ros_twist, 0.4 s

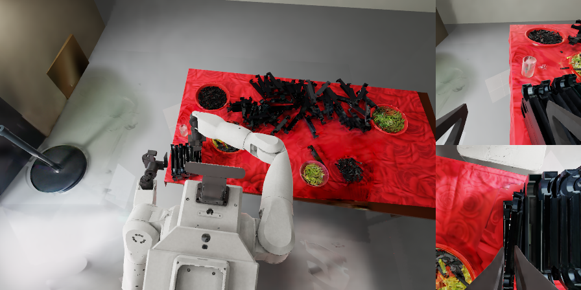R 506 133 173, -40 -8 -91, -20 98 0, 12. L 440 346 207, 94 1 -34, 0 -100 -1, 89. Camera -115 -24 1482, 45 3 -89, 11 -99 2

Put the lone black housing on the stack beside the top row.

right_twist: {linear: {x: -0.003, y: -0.001, z: -0.003}, angular: {x: 0.01, y: 0.00, z: 0.00}}
right_gripper: {position: 0.013}
left_twist: {linear: {x: 0.000, y: 0.000, z: 0.000}, angular: {x: 0.00, y: 0.00, z: 0.00}}
left_gripper: {position: 0.089}
